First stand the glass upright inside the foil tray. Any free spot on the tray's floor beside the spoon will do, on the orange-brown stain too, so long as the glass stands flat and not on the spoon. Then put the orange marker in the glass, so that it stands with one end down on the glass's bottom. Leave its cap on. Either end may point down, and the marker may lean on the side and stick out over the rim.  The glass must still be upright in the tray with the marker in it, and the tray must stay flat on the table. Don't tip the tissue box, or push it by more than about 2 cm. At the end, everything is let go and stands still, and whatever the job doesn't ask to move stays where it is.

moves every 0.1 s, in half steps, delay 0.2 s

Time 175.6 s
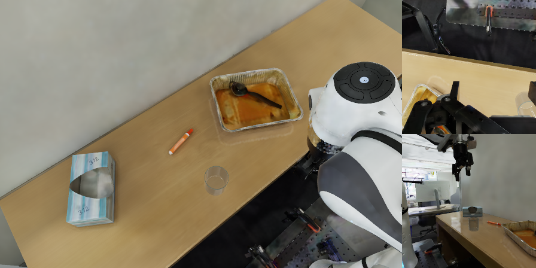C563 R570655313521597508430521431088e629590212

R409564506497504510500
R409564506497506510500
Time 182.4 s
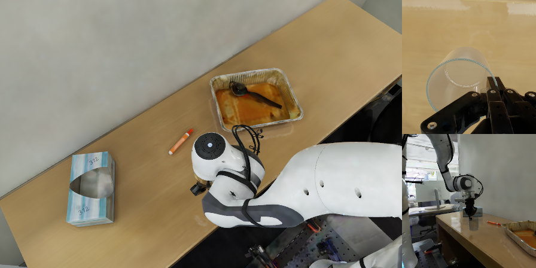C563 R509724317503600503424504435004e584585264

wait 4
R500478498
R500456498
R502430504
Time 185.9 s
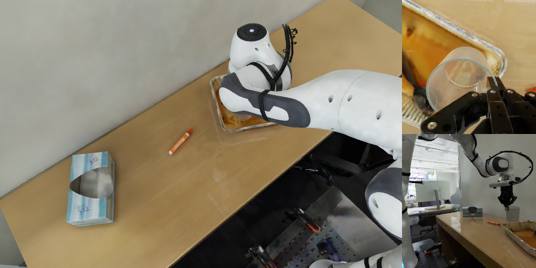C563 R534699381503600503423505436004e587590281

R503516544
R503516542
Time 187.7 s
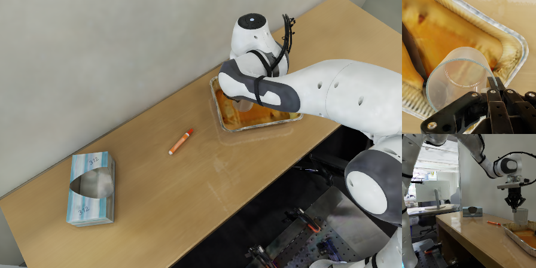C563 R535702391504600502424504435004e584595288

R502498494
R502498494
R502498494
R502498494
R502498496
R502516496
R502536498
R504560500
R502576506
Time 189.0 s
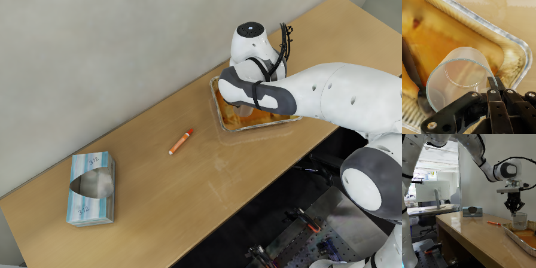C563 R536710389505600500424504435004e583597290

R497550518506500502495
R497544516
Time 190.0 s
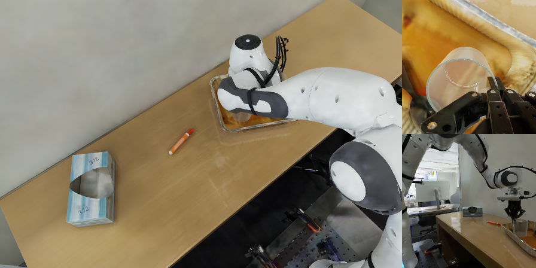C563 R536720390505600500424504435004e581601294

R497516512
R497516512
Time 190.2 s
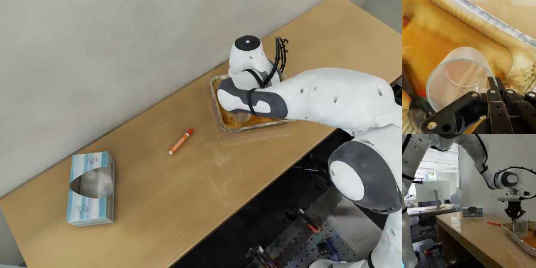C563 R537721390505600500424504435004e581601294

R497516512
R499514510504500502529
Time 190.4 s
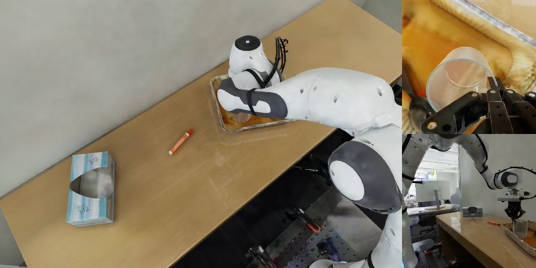C563 R536721390504600501424504435004e581601294

R500512506502500502529
R500506504500498500528
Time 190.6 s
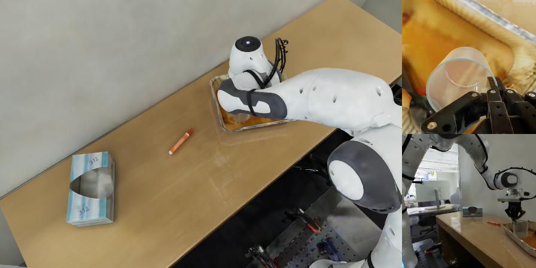C563 R536722391504600502424504435005e581601295

R500504500500498500518
R500502498500498500508
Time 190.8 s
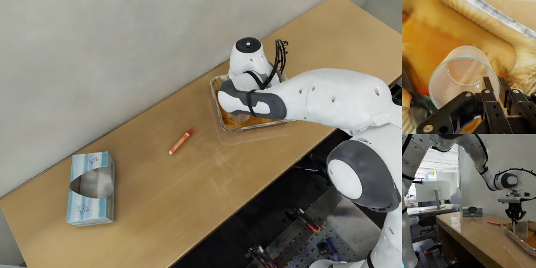C563 R536722392503600503424504435025e581602295

hold
hold
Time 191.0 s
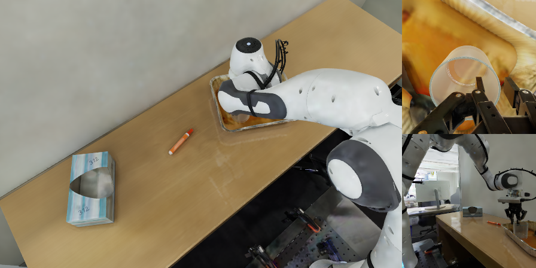C563 R536723392503600503424504435034e581602295

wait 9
R498476500
R498454500
R496426498
R494402496498498498500
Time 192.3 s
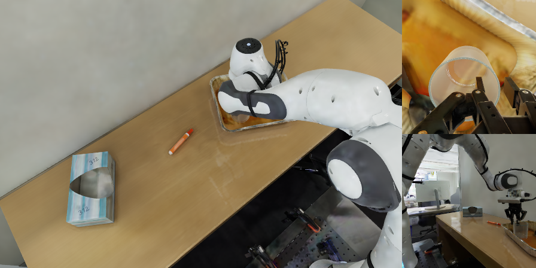C563 R536722392503600503424504435034e581601295

R479402479497488492500
R464412465495478486500
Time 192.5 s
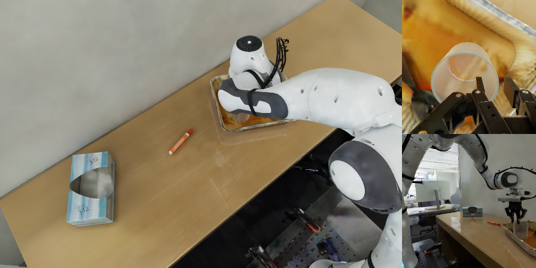C563 R535717392502600504424505435034e582600293

R455444457495466480500
R449472454498458476500
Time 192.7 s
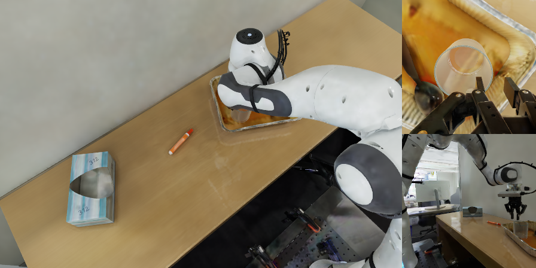C563 R533711391503600504427505431034e582598291

R453494459498454474508
R456504463498454472508
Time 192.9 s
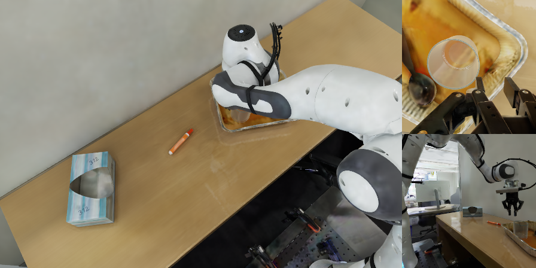C563 R528708387507600505435508424034e581597289

R458508469498454472510
R458512473498454470500
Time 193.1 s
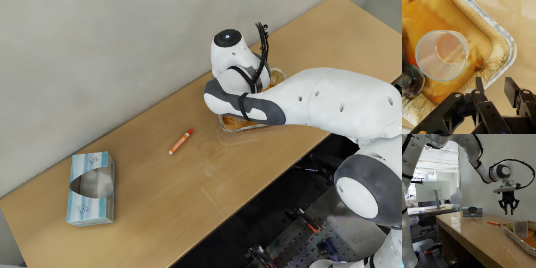C563 R524708384512599506446512417042e579597288

R457512477498454470507
R455512479498454470505
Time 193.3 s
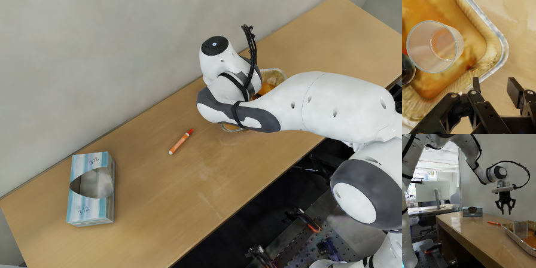C563 R521710380517598508457515411045e577598287

R453512479498454472500
R453510481498454472500
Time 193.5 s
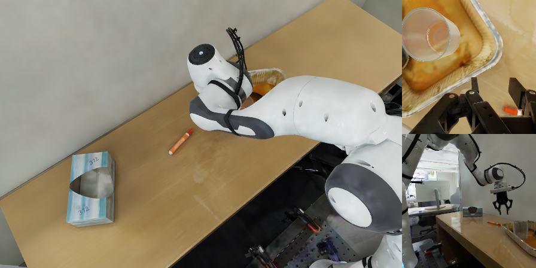C563 R517711377522597510470517406049e574599287

R453510481498454470500
R453508483500454470500
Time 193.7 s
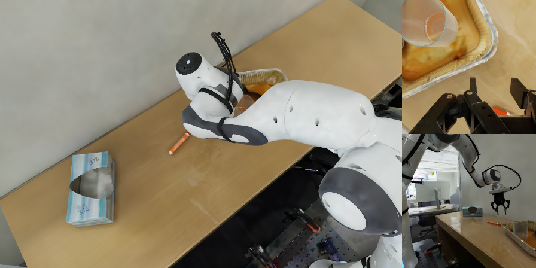C563 R513713375526596513483518403050e572600287

R453508483500454470500
R451508483500454470500
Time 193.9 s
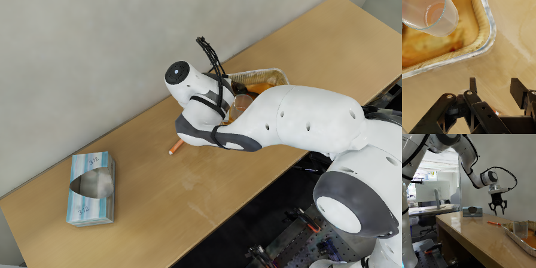C563 R509714372530594516496518402050e569601286

R453508483500454470500
R451508483502456470500
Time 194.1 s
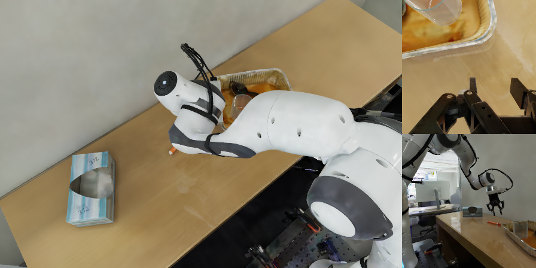C563 R505715369533592521510518402050e566602286

R451508483502456472500
R451506485502456472500
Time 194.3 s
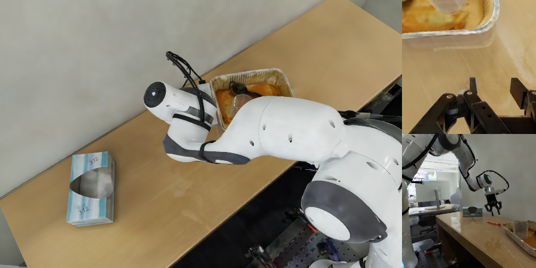C563 R501717367536590525524517404050e564604285

R451506485502454470500
R451504485502456470500
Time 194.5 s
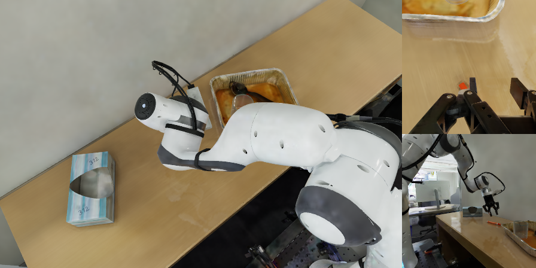C563 R497718364537588529536515408050e561605284

R449506484504456470500
R449506484504456472500
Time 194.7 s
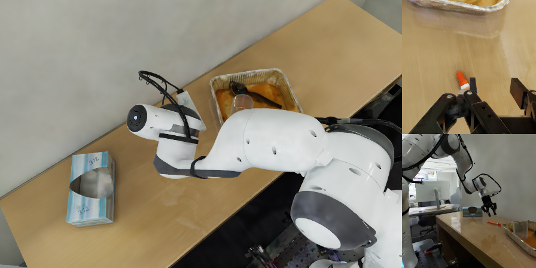C563 R494720362538586534549513414050e559606283

R447508484504456472500
R445508484504456472500
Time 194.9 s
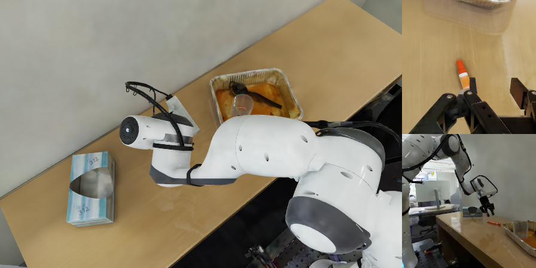C563 R490721359539584539560510420050e556608282

R447510484504464474500
R451510489505474480500
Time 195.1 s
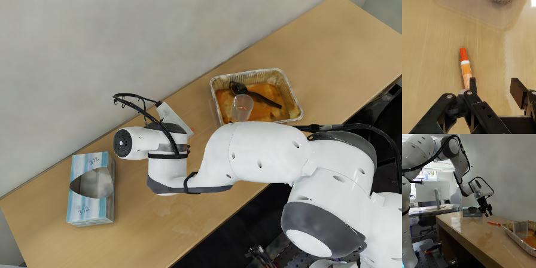C563 R486723356538581544570506429050e554609281

R456508493505482484500
R464504500505488486500
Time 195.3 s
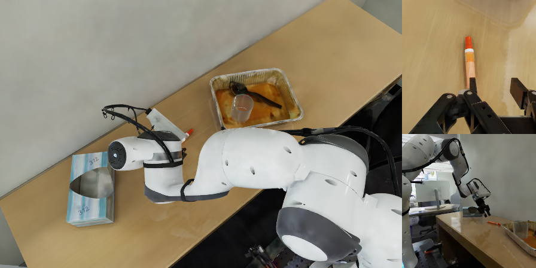C563 R482724354537580547576503435050e552611280

R474504506505494490500
R479504511507498492500
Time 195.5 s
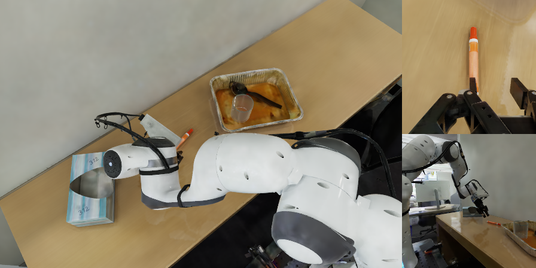C563 R479726352537579549579501439050e550612280

R485504513506502494500
R485504513506502494500
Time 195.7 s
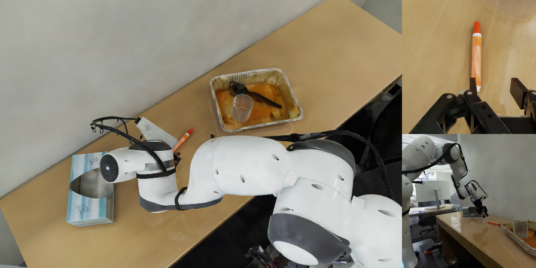C563 R477727351536579550580500441050e549613280

R485504511506504494500
R485504511506504494500
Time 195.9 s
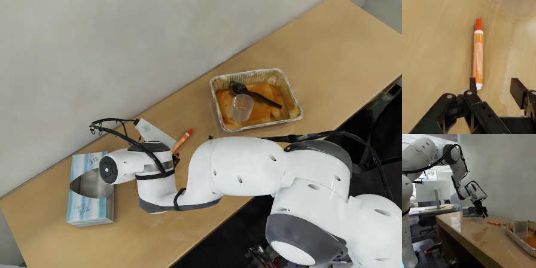C563 R477728351536579550581500441050e548614280

R487502511506504494500
R491496511506504494500
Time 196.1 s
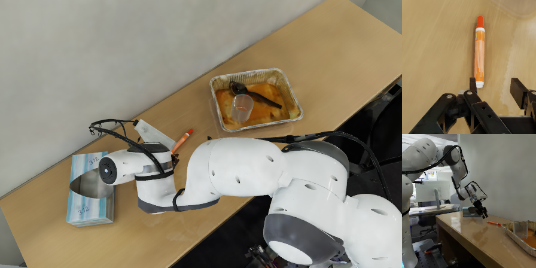C563 R476729351536579550581500441050e548616280

R493492514506504494500
R495488514506504496500
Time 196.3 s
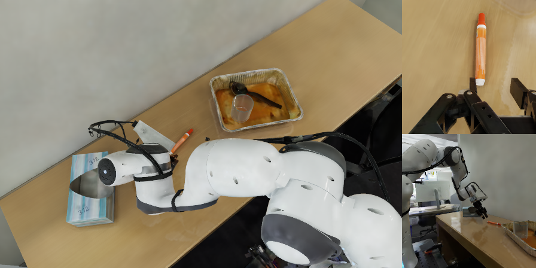C563 R475731351537579550581499441050e547616280

R497486514506504496500
R497488514506504496500
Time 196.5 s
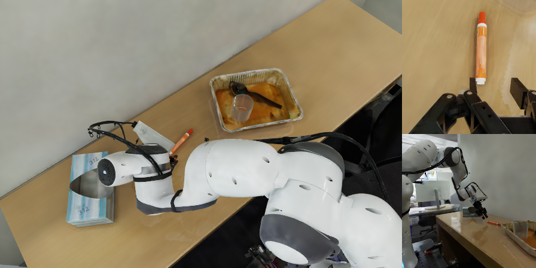C563 R475731351537579550581499441050e547617280

R497490512506504496500
R495496508
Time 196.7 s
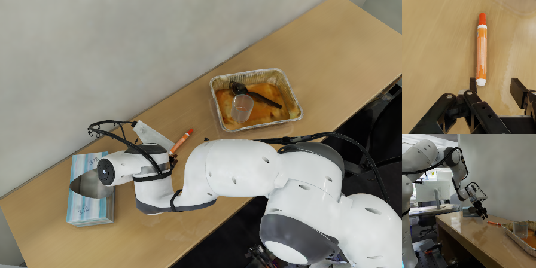C563 R475730351537578550581499441050e547617280

R498500504
hold
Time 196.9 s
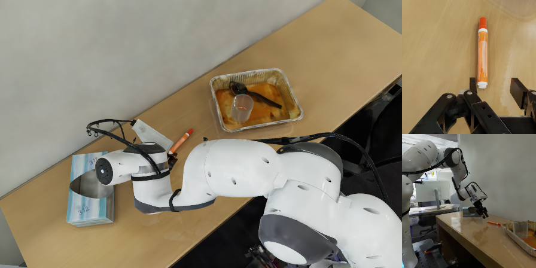C563 R475729352539577551580499440050e546618280

hold
hold
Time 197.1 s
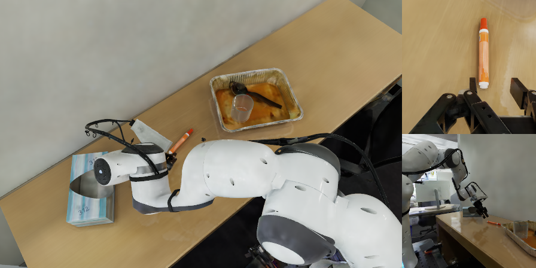C563 R475729352539577551580499440050e546618280

hold
hold
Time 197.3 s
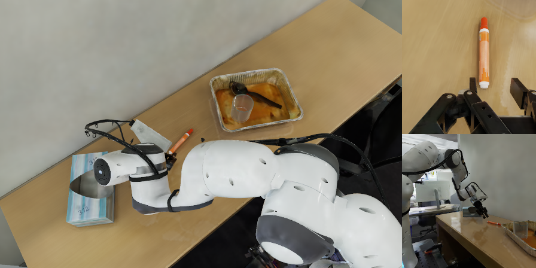C563 R475729352539577551580499440050e546619280

hold
hold
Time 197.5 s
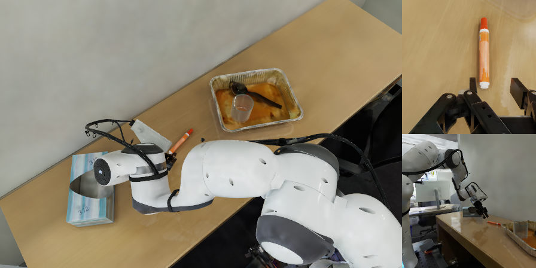C563 R475729352539576551580499440050e546619280

hold
hold
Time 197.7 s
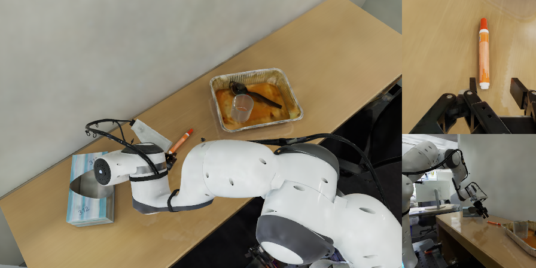C563 R475729353539576551580500440050e546619280

hold
R506510506
R511520517500504500500
R514532523
R512538525
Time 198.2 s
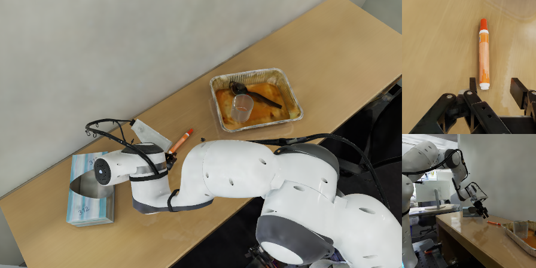C563 R475729353540576551579500439050e545619280

R508540525
R500538522
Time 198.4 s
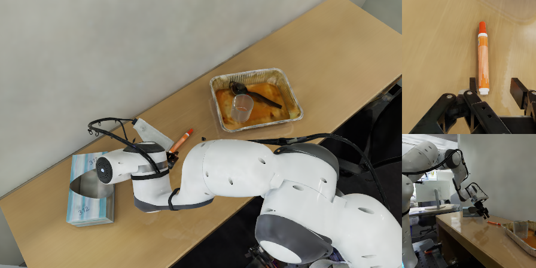C563 R478731355541575551578499438050e545620281

R495528518
R491524517498500506500
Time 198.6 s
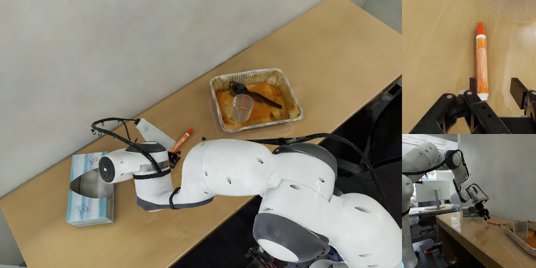C563 R479733356542575551578499438050e545621281

R491524517498500506500
R491526517498500506500
